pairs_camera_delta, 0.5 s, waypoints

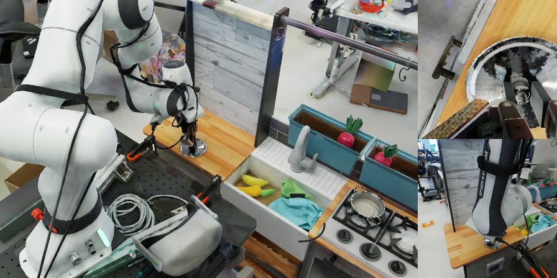R -60 20 1465, 14 73 67, 21 -68 70, 17. Camera 1061, 0 -71 -70

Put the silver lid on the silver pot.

position x=+41 y=-38 z=-60 rotation rx=-0.1 ry=-3.2 rz=-3.1 grip=-17
